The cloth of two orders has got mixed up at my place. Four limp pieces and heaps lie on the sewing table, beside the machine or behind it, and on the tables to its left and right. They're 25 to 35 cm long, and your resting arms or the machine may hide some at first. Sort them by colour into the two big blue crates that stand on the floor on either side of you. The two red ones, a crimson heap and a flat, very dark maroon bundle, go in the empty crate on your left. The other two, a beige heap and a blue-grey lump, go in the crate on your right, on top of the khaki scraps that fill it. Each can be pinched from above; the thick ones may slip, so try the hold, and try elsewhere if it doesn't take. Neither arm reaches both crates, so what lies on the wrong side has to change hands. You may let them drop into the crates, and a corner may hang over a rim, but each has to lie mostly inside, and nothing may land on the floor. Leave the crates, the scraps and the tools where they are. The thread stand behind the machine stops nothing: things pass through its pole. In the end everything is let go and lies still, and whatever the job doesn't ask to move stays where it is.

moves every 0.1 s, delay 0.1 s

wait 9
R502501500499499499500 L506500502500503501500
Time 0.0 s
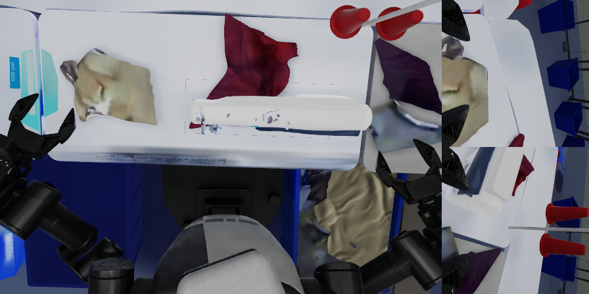C602 R624740205473560575594500534093e587719097 L401739236533558575592499461093e424728126

R504502500498497498500 L511500505499505501500
R508506499496494494500 L526501510498512502494
R511508499495491492500e530482492 L537501515497517503494
R515511498492487490500e540476494 L551501521496523505490
R520515496490485487500 L560501525496528506492
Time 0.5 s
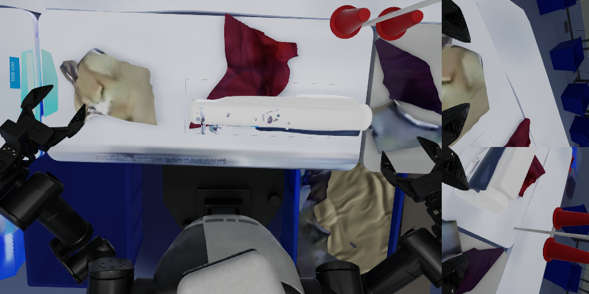C602 R629742205471568567588493546093e597713096 L415740241546563563580501441086e418725132

R523516497489484485500 L566501527496530506489
R524517497488483484500 L565501527495530506492e467476549
R524517497488482484500 L566502525495531507489e471472556
R524517497488482484500 L563504524495530508492
R525517497488482484500 L566507518495530507489
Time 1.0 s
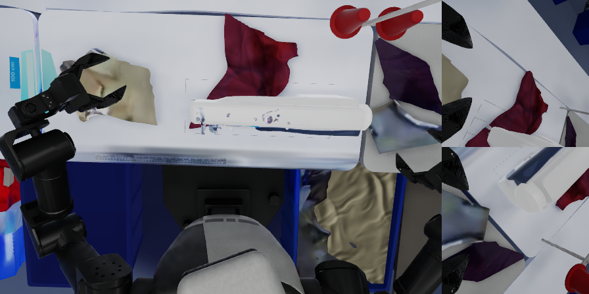C602 R641750204476587543565482573093e617701100 L449741254563573527538502407071e407715155

R525517497488482484500 L567509515496529507492
R525517496488482484500 L567513510498525507493
R525517496488482484500 L569515507500522507500e522488544
R525516496488482484500 L570518500501521506500e524489539
R525516497488482484500 L567520496501521507500
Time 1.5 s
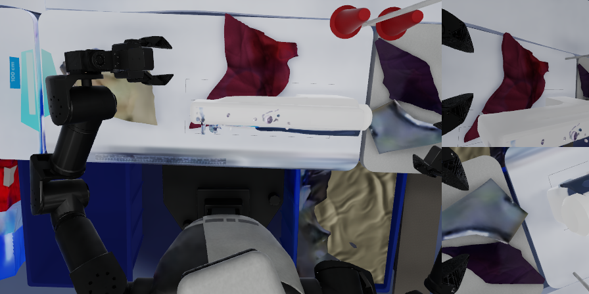C602 R654757203494598518531485594093e630689109 L483747258559581498495502400062e416709180

R524515497489484485500 L566521494500520506495
R523514497489485486500 L566520494500520506495
R519512497491487488500 L555517495500517505495
R515510498493489491500 L547514496500514504500
R509507497495493494500 L529510498500509503500e520487518
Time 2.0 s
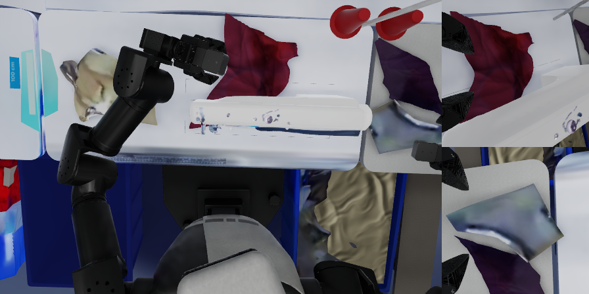C602 R664763202514599502504497600093e637680118 L512757255548586482464501407057e433706193

R507504499497496496500 L519506498500506502500e510487513
R503502500 L505503502501502502500
R501501499 L503501501
hold
hold
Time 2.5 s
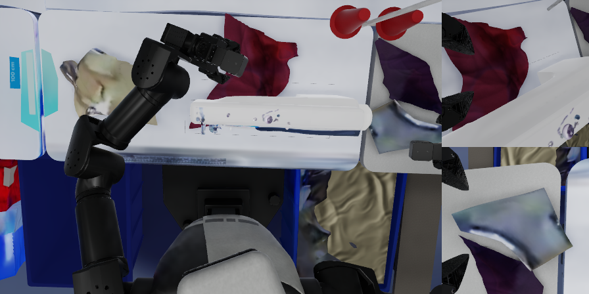C602 R666764201517598500500500600093e638678121 L517758254546587480459500409057e438703197

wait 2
R501505500 L502504499
R502509500 L504509497500500501500
R506520499500500499500 L509520493
R508527500500500498500 L513530490500500502500
R509535497 L515538487500500503500e511507497
R509538498499500498500 L518541486500500503500e513508497
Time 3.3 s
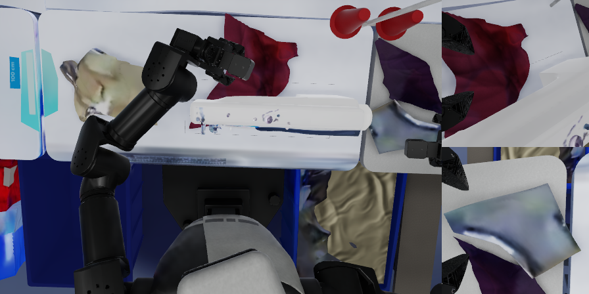C602 R668776202519598501500499600093e638678124 L523768252544588482460501408057e441706196

R508533497 L513536487500500503500
R505526498 L510529489
R505521500 L507524492
R504520500 L506523492
R503516500 L504519493
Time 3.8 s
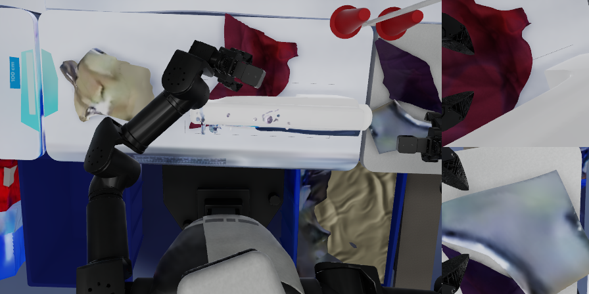C602 R671790201520598500500500600093e640678131 L528783248542589482460501408057e446708194

R503512501 L502515494
R502505502500501499495 L501508497500500501460
R501500502500501499495 L500504498500500501460e499498502
R500499501500500500495 L499504495499501501460
R500500500500500500494 L496506495499501501470
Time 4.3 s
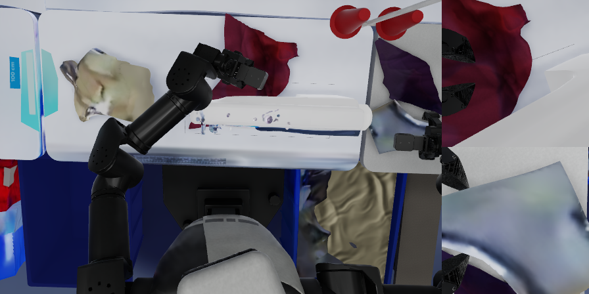C602 R672793201521598500501500600088e640679133 L530785247543589483460501408023e447709194

R500500501500500500494 L495506496499500501477
R500500500500500500494 L495505497499500501477
R500499500500500500494 L496505498499500501478
R500500500500500500494 L496504498
R500500500500500500494 L496504498
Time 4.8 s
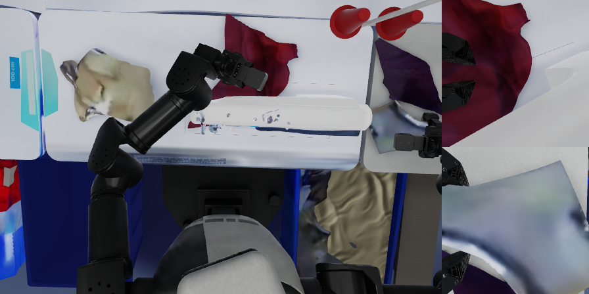C602 R672793201521598500501500600080e640679133 L529785247543589482459501409023e447709194

R500500500500500500494 L496504498
R500500500500500500494 L496504498
R500500500500500500494 L497504498
R500500500500500500494 L496504498
R500500500500500500494 L496504498
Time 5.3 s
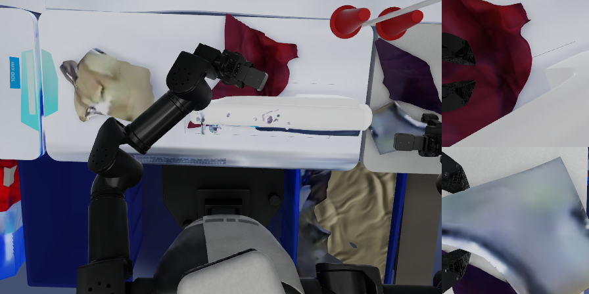C602 R672793201521598500501500600074e640679133 L529785247543589482459501409022e447709194

R500500500500500500494 L497504498
R500500500500500500494 L497504498
R500500500500500500507 L496504498
L496504498
L497504498
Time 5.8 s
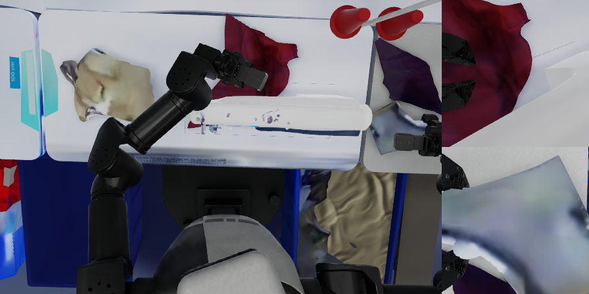C602 R672793201521598500501500600072e640679133 L529785247543589482459501409022e447709194

L497504498
L496504498
L496504498
L497503498
L497503498
L496504498
L496504498
L497503498
L497503498
L497504498
L497504498
L497503498
L497501498
L497499498
L497498498
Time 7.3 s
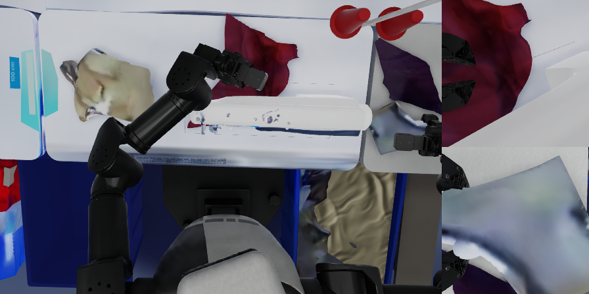C602 R672793201521598500501500600072e640679133 L529785247542589482460500408022e447709194

L498498499
L499498500
hold
hold
Le497495504
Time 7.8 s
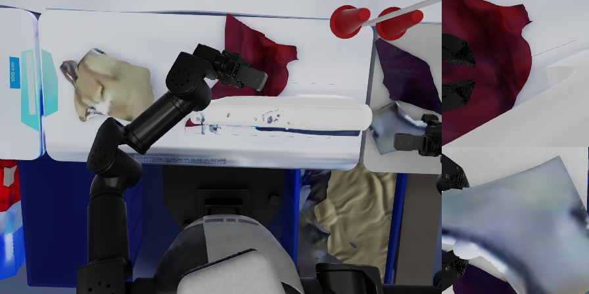C602 R672793201521598500501500600072e640679133 L529785246542589481460500408021e447709194

Le497495504
hold
hold
hold
hold
L500499500
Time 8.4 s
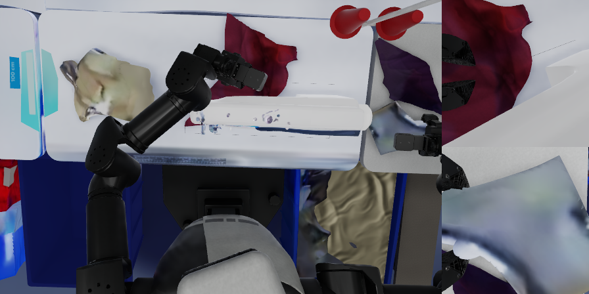C602 R672793201521598500501500600072e640679133 L528785246542589481459500409021e446708195

L500498500
L500497500
L501497501
L501496501
L501496501
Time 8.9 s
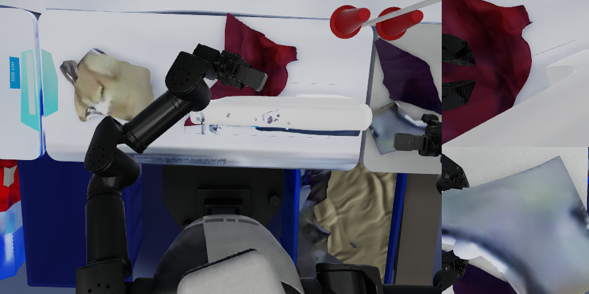C602 R672793201521598500501500600072e640679133 L528784246541589481460500409020e446708195

L501496501
L501497501
L501498501
L501498501
L501498500
L501498500
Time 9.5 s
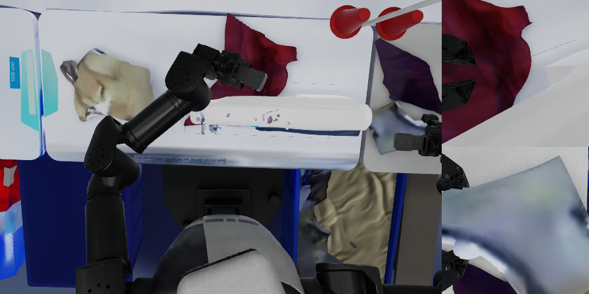C602 R672793201521598500501500600072e640679133 L528784246541589481460500409020e445707195

Le498496503
Le498496503
hold
hold
hold
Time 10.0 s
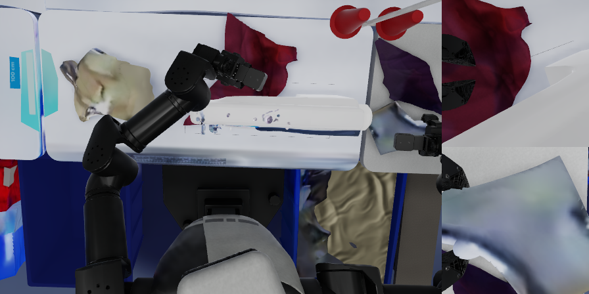C602 R672793201521598500501500600072e640679133 L528783246541589481460500409020e445707196

hold
hold
hold
hold
hold
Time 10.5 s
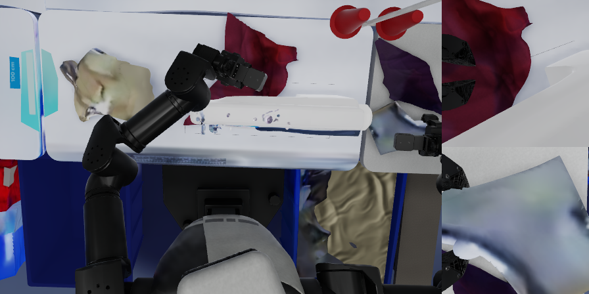C602 R672793201521598500501500600072e640678133 L528783246542589482460500408020e445706196

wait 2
R499495500 L500496502
R499490499 L499491503
R498480499500500501500 L497482507
R498471499500500502507 L496474510
R498468500 L495471513
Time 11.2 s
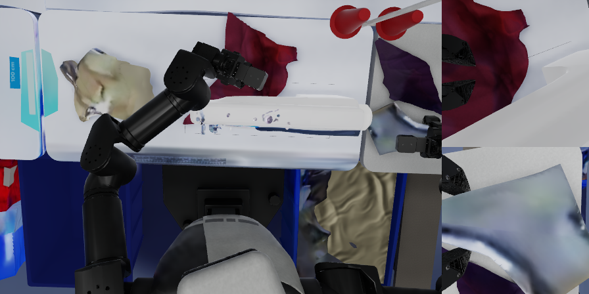C602 R670785200519598499500501600070e640677130 L527778248541589481460499409020e444704197

R499468500501500501500 L497469513
R498476501501500501507 L499476510
R500483502 L500482507
R500492501 L500490503
R501497501501500500507 L501494501
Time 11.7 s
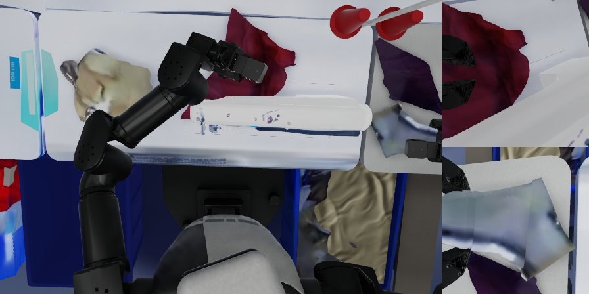C602 R669775200518598500500500600068e639677124 L526769252541589482460500408019e443701200

L501496500
R502499500 L501497501
R502499501 L501497501
R501499501500500500507 L501497501
L501497500
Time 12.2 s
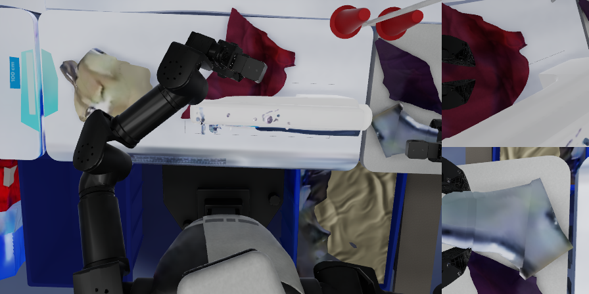C602 R669775200517598500500500600066e639677124 L526768252541589482460500408019e443701200

L501498500
hold
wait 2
R500498500 L498495501
R499496499 L496490503
R498492498500501501500 L490477509500499499490
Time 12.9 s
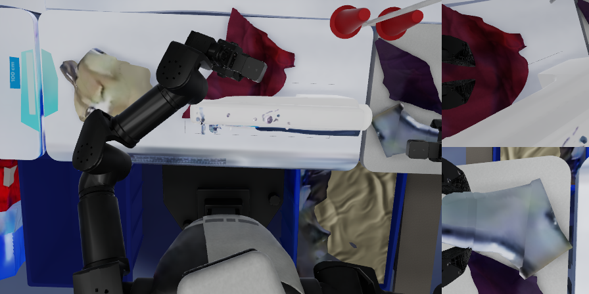C602 R669774200517598500500500600065e639677123 L525766252542589481459500409018e441699200

R497490496500501502500 L484467514499499498490
R496485495501502504500 L476453519499498497490
R494481494501502504507 L471446522500498496485
R494476493501502504500 L456452519499495497500
R492473493500502505500 L449457514499492497500
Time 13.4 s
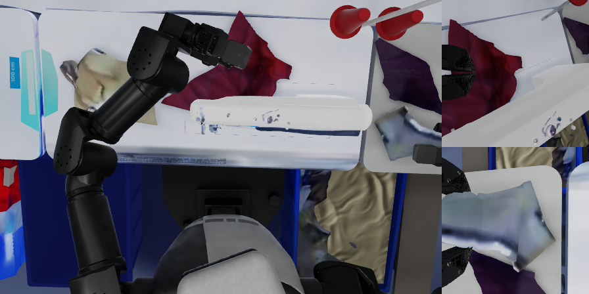C602 R667766197511599500503500600065e638678119 L514742260548586480461500408000e435693203

R500500500500500500500 L500500500500500500500
R500500500500500500500 L500500500500500500500
R497497494 L496499494
R500495499 L483498506500496501500
L496505500
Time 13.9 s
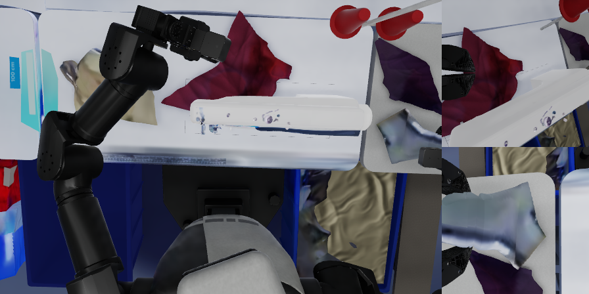C602 R666763197509600500504500600065e637678117 L510736261550585482464502407000e429690202

R499501498 L497506499
R499501499 L496507499
R499501499 L496507499
L497506499
L499503500
hold
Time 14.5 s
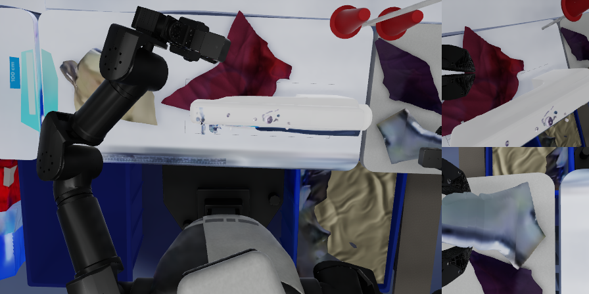C602 R666763197509600499504500600065e637678117 L509737261550585482464501407000e429690202

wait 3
R499496497 L500505498500502501514
R497491495500501502500 L500509497500504501508
R494479492501502504500 L501520492501509502520
R492469489501502505500 L501529489501513504515
R490463480502503507500 L502542483501518506539e512501504
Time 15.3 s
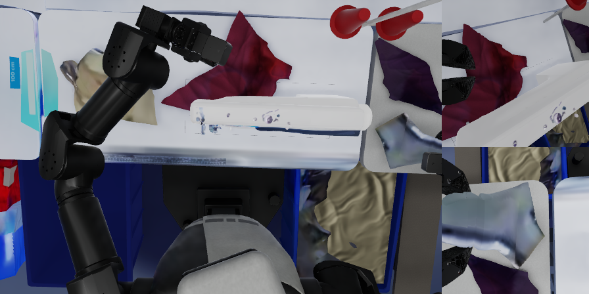C602 R663756192504600498506501600064e634679111 L509745259544587478454501411017e431692202

R488462473502503508500 L503549481502522507532e518502505
R487472458502507506500e483493458 L505554481502516506527
R486481448502511504500e476488449 L510555482501507504513
R488495437500511503500 L511550481500503503506
R489503437500510503500 L512543482
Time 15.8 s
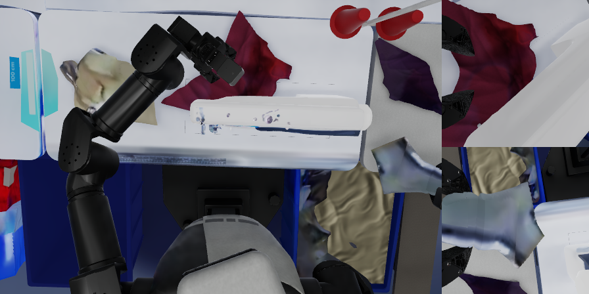C602 R655744170492600502519500598064e624677092 L512771250531591473435499424054e438696202

R490510437500509502500e462483454 L509532487500501501500
R492514439500507500500e462476458 L506526490
R494518435498506498500 L505521492
R495522437498507497500 L505521492
R494524440498506497500 L504517494
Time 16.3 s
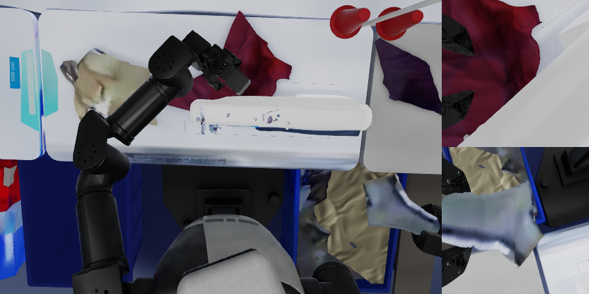C602 R651752138493600502532500595064e604672073 L515784246530592473435499424054e442701200

R494525441499505497500e463488480 L503512495
R496529441499506497500e468487484 L500509496
R496531439497507497500 L499507496
R495537444498506498500 L499505496
R496541449499505498500 L499505496
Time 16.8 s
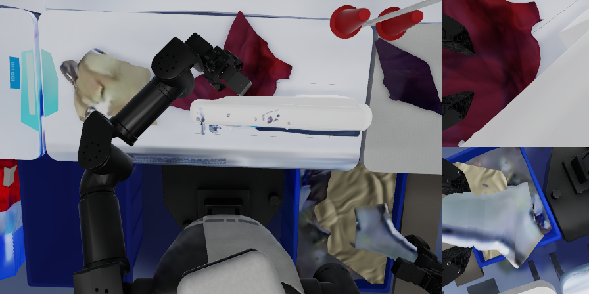C602 R648767109500600500540500591064e588670065 L516786246531591473435500424055e444702199

R497547454499504497500e495499498 L499505496
R497550459499503497500e503498500 L499505496
R496553460497501498500 L499505496
R498555464497502498500 L499505496
R498556472499502498500e514518508 L499505496
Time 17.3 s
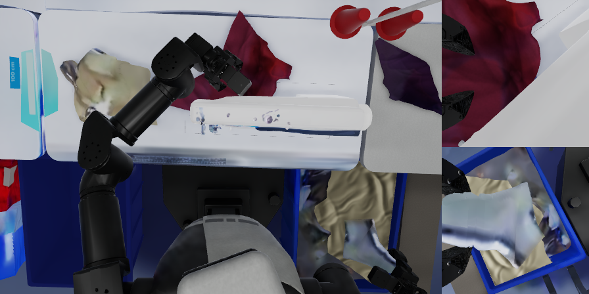C602 R647793087506600497545500589064e586674066 L516786246531591473435500424055e444702199

R499555473499502498500e518517510 L499505496
R498546473 L499505496
R498538479498501499500 L499505496
R500525488 L499505496
R499517495e510504505 L499505496e497498501
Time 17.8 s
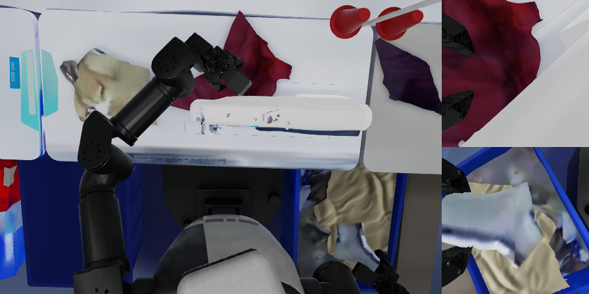C602 R647814075509599495547500588064e591682069 L516786246531591473435500424055e443702199

R502507499500500500528e510498503 L499505496500500501460e497498501
R500502499500499500528 L498505496500500501460
R500500498500500500522 L497505493499501501460
R501500499500500500509 L494507493498501502471
L495508494499500502478
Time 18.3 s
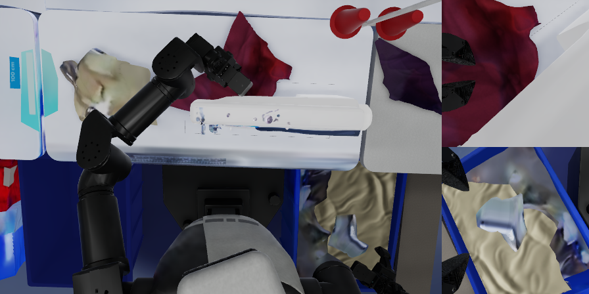C602 R647816075509600495548500588093e593683070 L518786246532591474435501424022e443701200

L495507495499500502478
L495507495499500502479
L495506495
L495506496
L495506496
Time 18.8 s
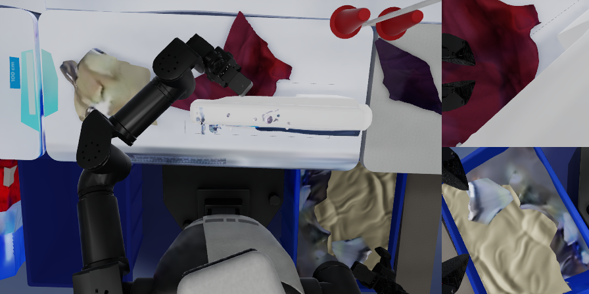C602 R647816075509600495548500588093e593683070 L517786246531591474435501424022e443701200

L495506496
L495506496
L495506496
L495506496
L495506496
L495506496
L495506496
L495506496
L495506496
L495506496
L495506496
L495505496
L495503496
L495502496
L496501496
L496501497
L496501497
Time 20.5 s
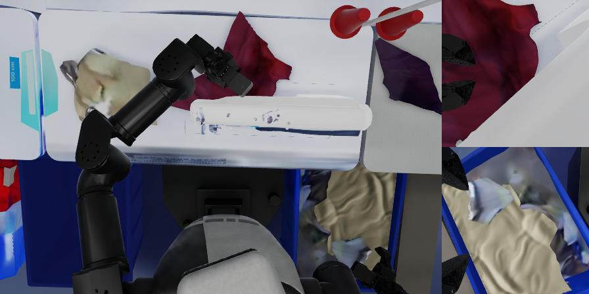C602 R647816075509600495547500588093e593683070 L517785245531592474435500424021e442701200

L496501497
L497501498
L497502498
L497502498
L497502498
L497502499
L498502499
L498501499
L498501499
hold
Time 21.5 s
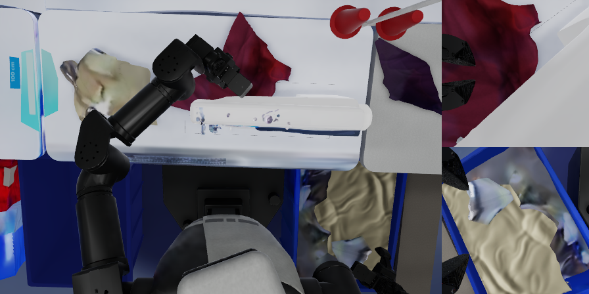C602 R647816075509600495547500588093e593683070 L516785245530592473435499424020e442701199

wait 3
L500501500500500500536
L500501500500500500536
L500500501500500500531
L502499503501500499514
L503498504
L504497504
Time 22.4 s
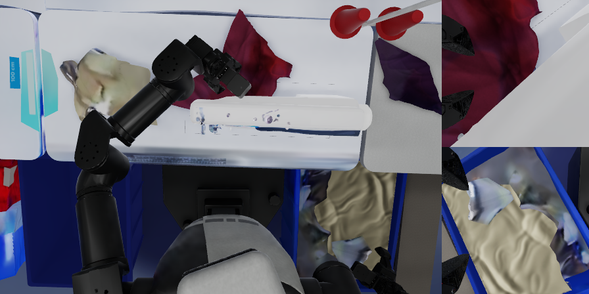C602 R647816075509600495547500588093e593683070 L515786244529592472434498425054e442701199

L503497503
L503497503
L503496504501497499500
L502496504501494500500
L501494504501489500500
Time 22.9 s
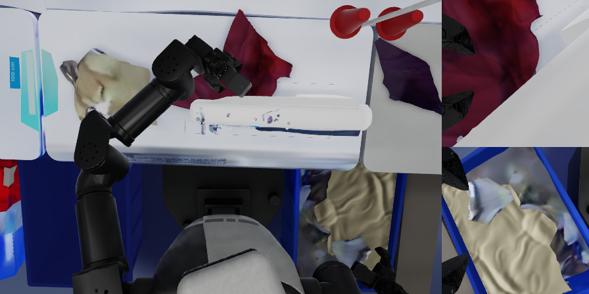C602 R647816075509600495547500588093e593683070 L516786245530592475438499422055e440701199

L501492504501484500500
L500491505501482500500
L499491505501482501500
L502492502500488500500
L504493500500493499500
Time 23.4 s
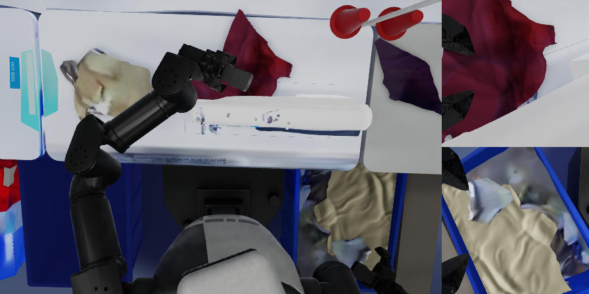C602 R647816075509600495547500588093e593683070 L515783248534593486463500407055e436703196

L502496499500496499500
L503498498
L502498499
L502498499
L502498499
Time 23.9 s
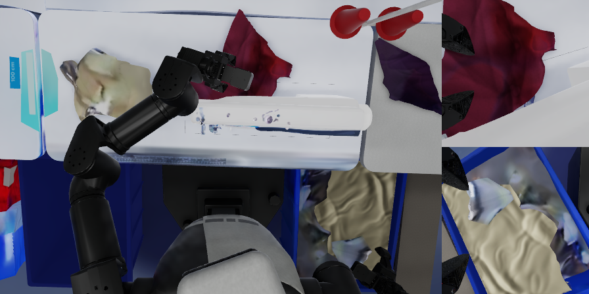C602 R647816075509600495547500588093e593683070 L515782248535593487466500406055e435704196

L502498499
L502498498
L501499499
hold
hold
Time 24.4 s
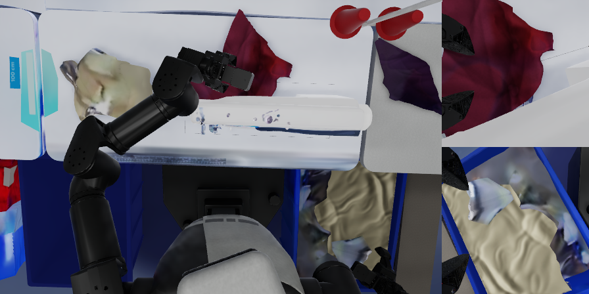C602 R647816075509600495547500588093e593683070 L515782248535593487466500406055e435704196

hold
L502505500
L504510501500498500500
L506513501
L505513500500498500500
L503508500500499500460
L501504499500499501460
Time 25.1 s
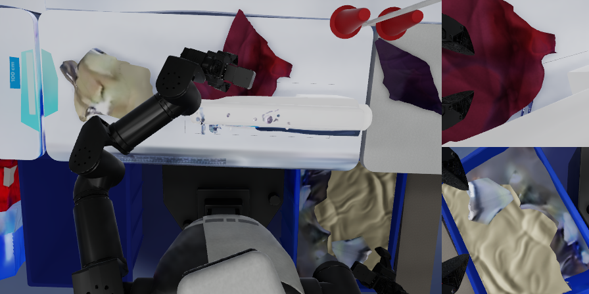C602 R647816075509600495547500588093e593683070 L517785250537592489469501405047e438705195

L500504496499500501460
L498506495499500501471
L498505496499500501476
L498504496499500501477
L498504497499500501477
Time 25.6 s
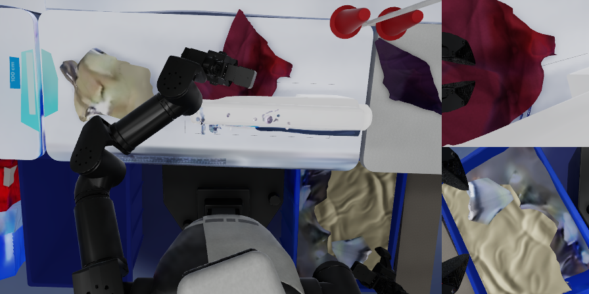C602 R647816075509600495547500588093e593683070 L518786249536592489469501405023e438705195

L499504497
L499503497
L498503497
L498503497
L499503497
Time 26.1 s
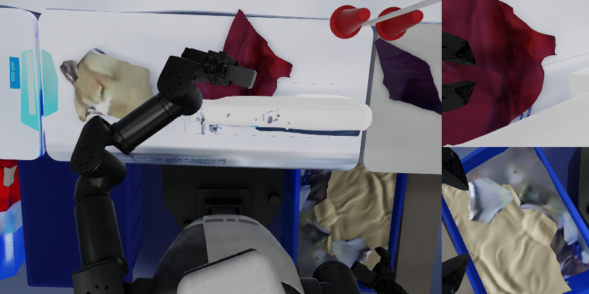C602 R647816075509600495547500588093e593683070 L518786249536593489469501405022e439705196

L499503497
L499503497
L498503497
L498503497
L499503497
L499503497
L499503497
L498503497
L497501502
L497498507500501500490
L494494517500502501490
L492489527501502501490
L490484534
L491479533502501500490
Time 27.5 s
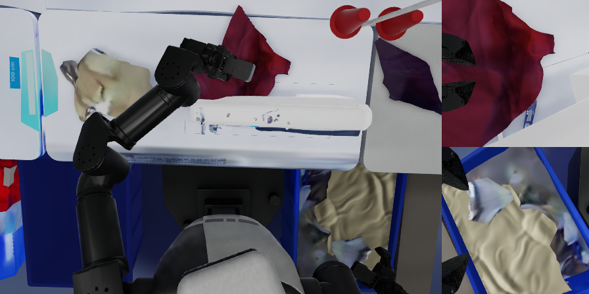C602 R647816075509600495547500588093e593683070 L515784255535593486466498406022e441702199

L492474531
L492471531502500498490
L492468529502499498490
L491467527
L493464522
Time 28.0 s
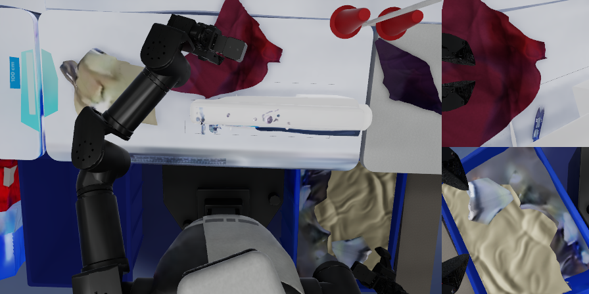C602 R647816075509600495547500588093e593683070 L510775265535592485465498406021e443696203

L494462519502499498490
L494457515501499496482
L492456511500498495500
L491452510501497495500
L492449508501497495500
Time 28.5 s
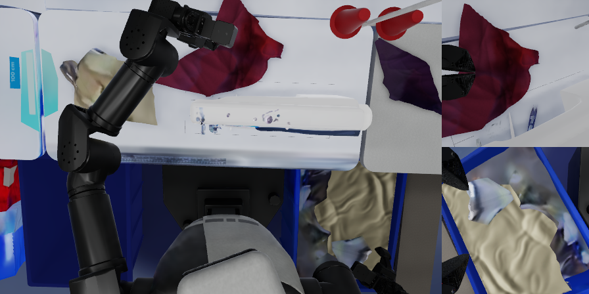C602 R647816075509600495547500588093e593683070 L505755271540590485468499405000e438688206

L493448506500498496500
L493448506500498496500
L494451506501498496500
L493455505501498496500
L496467504501499497500
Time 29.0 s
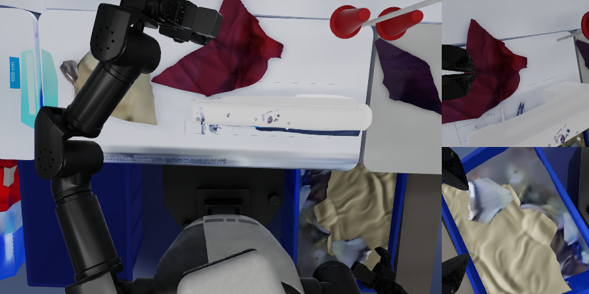C602 R647816075509600495547500588093e593683070 L501733272546587485472498404000e432682206

L498477504
L500487502
L501491503e496493501
L501494502e497494501
L499496503
